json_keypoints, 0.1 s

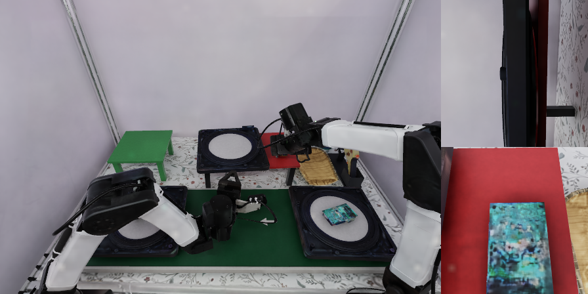R 451 -212 168, 70 3 -71, 5 -100 1, 79. L 313 -21 137, 98 -20 1, 1 2 -100, 64. Camera -200 -4 667, 80 3 -60, 2 -100 -2
{"right": {"points": [366.4, -214.9, 253.7, 448.6, -162.2, 168.1, 453.1, -261.1, 168.9]}, "left": {"points": [195.1, 3.9, 136.3, 313.0, -19.8, 95.2, 312.1, -21.5, 179.0]}}

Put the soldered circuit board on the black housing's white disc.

{"right": {"points": [380.6, -214.3, 243.1, 463.5, -160.5, 158.9, 468.4, -259.6, 158.9]}, "left": {"points": [195.3, 3.8, 136.2, 313.2, -19.8, 94.8, 312.3, -21.7, 179.2]}}
